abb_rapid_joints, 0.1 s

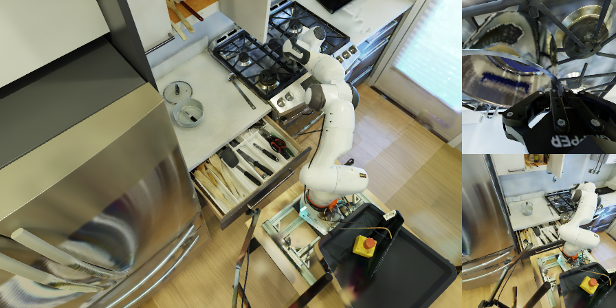R joints -43 57 13 -64 15 149 -42, 751 -476 152, 56 -5 -83, 12 99 2, 5. Camera -130 579 1431, 38 -27 -89, -60 -80 -1
MoveAbsJ [-43.0,57.3,13.1,-64.1,15.3,149.3,-42.4], vmax, fine, tool0;
g_MoveTo 5.3;

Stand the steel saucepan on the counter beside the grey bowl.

MoveAbsJ [-43.3,53.8,13.1,-66.7,15.2,149.4,-42.5], vmax, fine, tool0;
g_MoveTo 0.1;
